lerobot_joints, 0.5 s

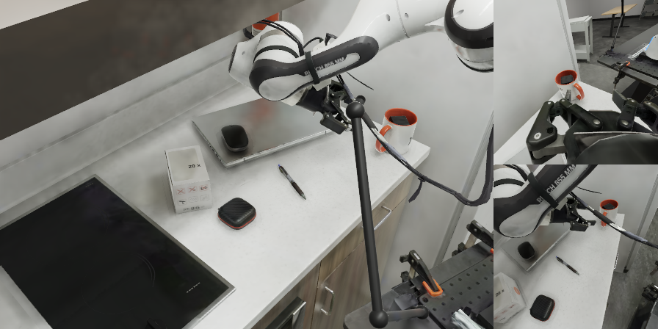R joints -14 58 49 -79 -64 56 -8, 533 8 140, -47 -76 -45, -80 58 -17, 83. Camera -166 723 812, 66 -38 -65, -50 -87 0
{"j1.pos": -14.0, "j2.pos": 57.7, "j3.pos": 49.5, "j4.pos": -79.3, "j5.pos": -63.9, "j6.pos": 55.5, "j7.pos": -8.0, "grip.pos": 100}

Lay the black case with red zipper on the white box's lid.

{"j1.pos": -16.9, "j2.pos": 56.0, "j3.pos": 56.1, "j4.pos": -83.6, "j5.pos": -56.0, "j6.pos": 64.4, "j7.pos": 4.9, "grip.pos": 100}
